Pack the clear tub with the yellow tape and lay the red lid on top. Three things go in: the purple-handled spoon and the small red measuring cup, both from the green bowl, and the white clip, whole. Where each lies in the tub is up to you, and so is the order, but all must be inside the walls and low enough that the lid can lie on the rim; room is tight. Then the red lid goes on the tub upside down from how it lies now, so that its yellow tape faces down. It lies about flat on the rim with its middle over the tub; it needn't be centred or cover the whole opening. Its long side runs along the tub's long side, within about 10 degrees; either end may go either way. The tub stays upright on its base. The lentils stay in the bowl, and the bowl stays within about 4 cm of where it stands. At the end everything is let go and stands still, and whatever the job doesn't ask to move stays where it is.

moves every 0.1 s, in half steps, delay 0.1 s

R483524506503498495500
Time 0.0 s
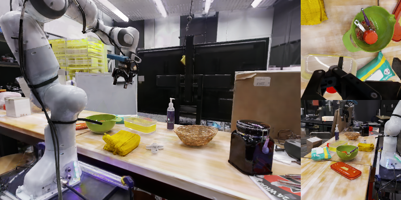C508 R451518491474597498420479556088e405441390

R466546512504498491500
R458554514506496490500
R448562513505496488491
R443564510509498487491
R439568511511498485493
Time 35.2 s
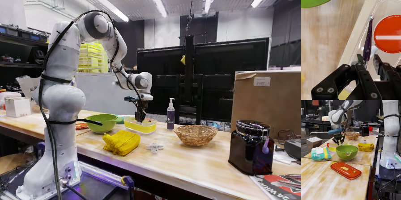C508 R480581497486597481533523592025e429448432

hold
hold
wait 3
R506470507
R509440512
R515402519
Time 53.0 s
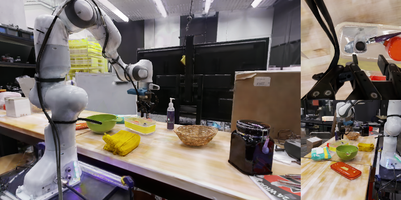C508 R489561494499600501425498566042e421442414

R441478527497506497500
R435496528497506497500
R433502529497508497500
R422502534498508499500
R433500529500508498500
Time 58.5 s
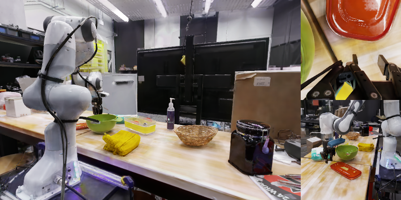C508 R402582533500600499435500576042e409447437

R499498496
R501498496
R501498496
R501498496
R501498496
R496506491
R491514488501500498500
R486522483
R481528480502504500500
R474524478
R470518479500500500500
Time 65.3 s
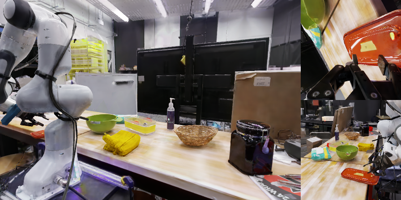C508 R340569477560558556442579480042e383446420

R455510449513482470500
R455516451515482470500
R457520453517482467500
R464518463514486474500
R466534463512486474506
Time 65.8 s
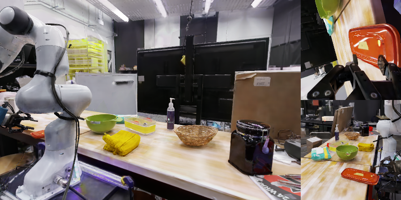C508 R333570466562539568464591480042e370454427

R471540472512486474506
R476542479514486474505
R483546488513488478500
R486544493512490483500
R489536499509492487500
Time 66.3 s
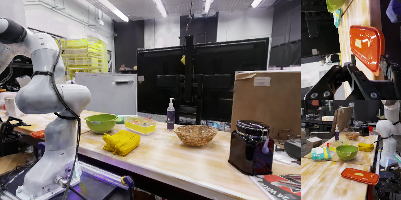C508 R330576462561526574481596482049e358463431

R490528502510494489500
R491522504508494492500
R492520502509494494500
R492520502509494494500
R492516502509494494500
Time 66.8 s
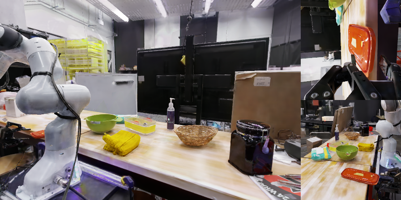C508 R330581462561521576488598483049e352469432

R492512502509496496500
R492506502508496498500
R492502502506496501500
R494500501506496501500
R495500503506496501500
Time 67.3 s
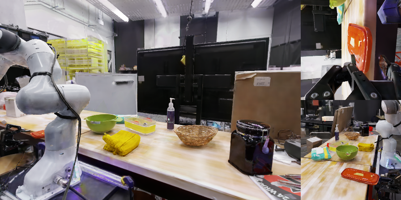C508 R330582461561519577490598484049e350472432

R496500501506498501500
hold
hold
hold
hold
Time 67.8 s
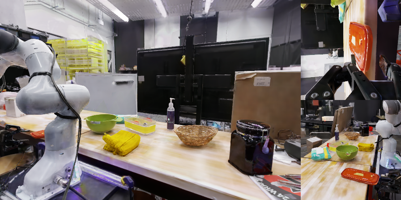C508 R329582461560517578490599486049e349472431

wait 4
R514504515
R525506527
R528506532
R533510533499498502500
R530510530
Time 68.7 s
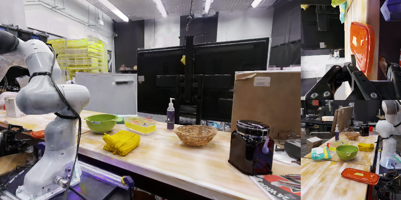C508 R331582465561515578491599488049e349473433

R527510524495496503500
R523508519495498503500
R521506518495498503500
R518504516495498505500
R519504518495496505500
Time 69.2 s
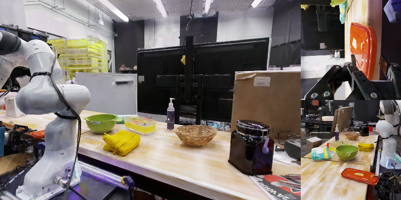C508 R335584469561515578491599488049e351473435

R516502515495496505500
R515500511495496505500
R515498509495498505500
R512496505495498505460
R509496504495498505460
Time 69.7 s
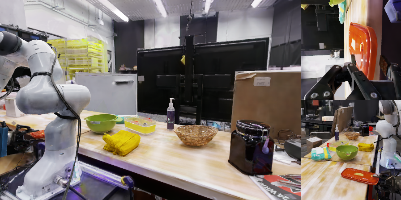C508 R336585471561515578491599488046e351472436

R509496504495496505460
R509496504495496505465
R509494504497498503475
R507496502497498503481
R502506500496500501482
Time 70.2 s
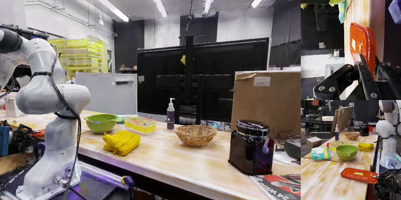C508 R337583471559516579490599488017e353470435

R500510500496500501483
R500512498
R498512499
R498512499
R498512499
R498512499
R498512499
R498512499
R498512499
R498512499
R498512499
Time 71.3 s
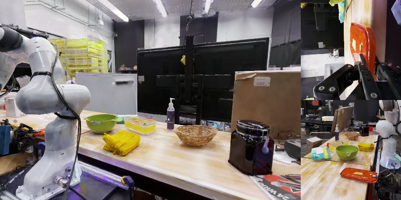C508 R337583472559517579489599487017e354469434

R498510499
R498510499
R498510499
R498508499
R498508499
R498508499
R498508499
R498506499
R500504498
R500504498
hold
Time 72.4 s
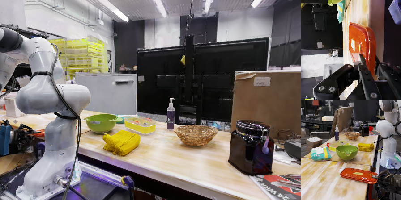C508 R337584472559517579490598486018e354469435

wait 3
R500466498503500495490
R500432500508500492490
R507406513501502479490
R513380528494506468490
R522372540486508460490
R530372546481510457483
R538382546477512456485
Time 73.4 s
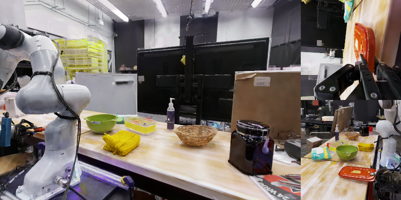C508 R338575477563516576505597476015e358465434

R542386543477512456485
R539394534478510462486
R537400526481510465490
R539400525479510466490
R544396528476510463490
